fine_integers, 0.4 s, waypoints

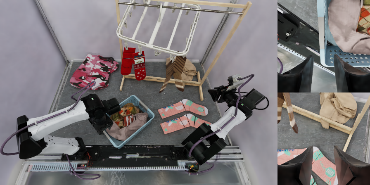R 271 -421 258, 93 33 -19, 34 -94 2, 35. L 89 158 149, 15 13 -98, 65 -76 -1, 33. Camera -193 1 891, 57 -2 -82, -1 -100 2
27140,-42143,25836,-22428,-4029,-18523,3524,8909,15771,14948,-28653,-10546,-2815,3326

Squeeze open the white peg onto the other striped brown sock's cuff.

26827,-41631,25319,-22323,-3648,-18263,3616,8935,15760,14953,-28646,-10571,-2814,3338
